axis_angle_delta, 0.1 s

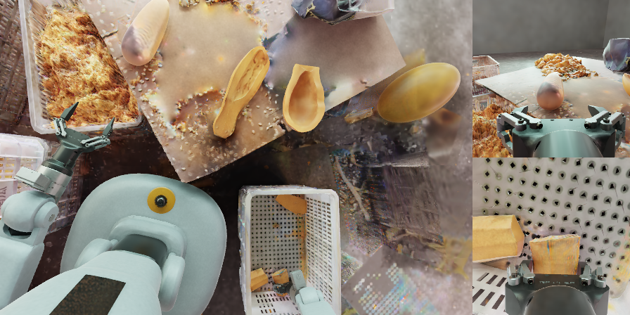R -80 -601 28, -21 3 -98, 44 -89 -12, 69. L 423 212 446, 96 -13 -25, -13 -99 1, 102. Camera 344 -112 1162, 7 -12 -99, 26 -96 14

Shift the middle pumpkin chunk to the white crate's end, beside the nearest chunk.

right position: 0.4 -0.1 0.0; rotation: -0.12 -0.97 0.19 0.5; gripper: 2.8
left position: 0.0 0.0 0.0
